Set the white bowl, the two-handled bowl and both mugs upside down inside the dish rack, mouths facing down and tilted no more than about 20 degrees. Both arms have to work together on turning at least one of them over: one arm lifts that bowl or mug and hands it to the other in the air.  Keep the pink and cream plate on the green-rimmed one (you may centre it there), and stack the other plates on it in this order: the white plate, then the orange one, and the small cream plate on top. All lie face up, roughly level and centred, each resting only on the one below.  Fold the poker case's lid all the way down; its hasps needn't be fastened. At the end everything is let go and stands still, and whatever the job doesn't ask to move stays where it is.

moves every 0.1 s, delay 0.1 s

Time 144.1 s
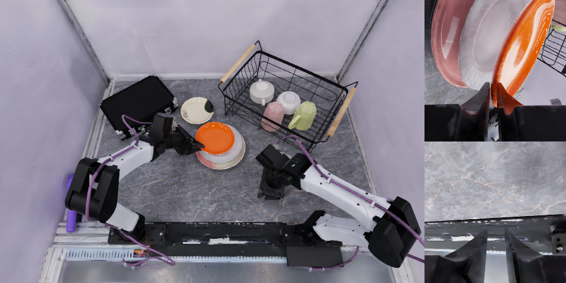C561 R540725318484597517595520477021 L487721364564566539554425538005

L506492501503502496495
L506492501503502496495
L505493501503502496495
L504495500502502497495
L502497499
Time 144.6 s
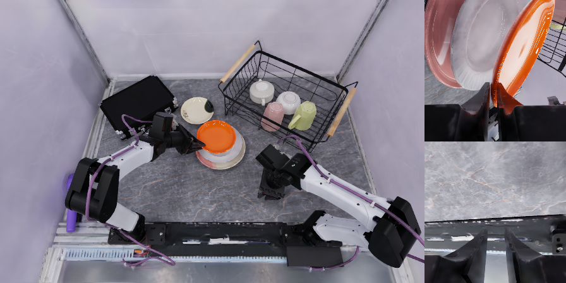C561 R540725318484597517595520477021 L488719364567563540553422534005

hold
L499501498
L499502498
L499502499
L499502499
L499502499
L499502499
L499502499
L499502499
L499502499
L499502499
L499502499
L499502499
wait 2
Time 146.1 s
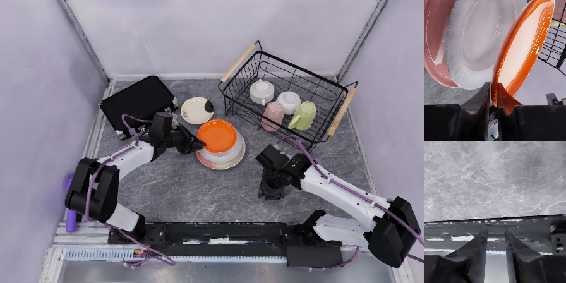C561 R540725318484597517595520477021 L488719364568562540552422534005

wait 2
L500503500
L501506500
L502512501501499500495
L504517503
L506521505
L506522506503499500495
